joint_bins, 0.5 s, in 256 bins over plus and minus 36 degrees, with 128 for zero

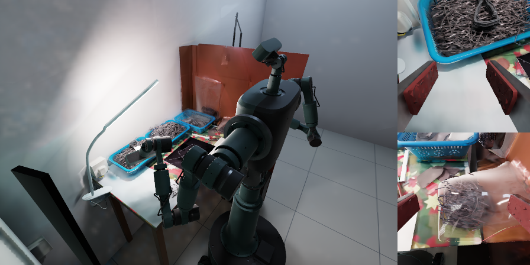R joints 69 -84 71 131 -18 -61 -158, 321 -420 98, 77 0 -64, -1 -100 -1, 86. L joints -101 -90 125 -126 6 96 -17, 507 278 146, 62 -19 -76, -29 -96 0, 46. Camera -176 701 826, 48 -67 -56, -81 -59 0

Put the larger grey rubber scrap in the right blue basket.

132 126 126 128 127 122 129 255 130 129 128 124 129 130 128 134
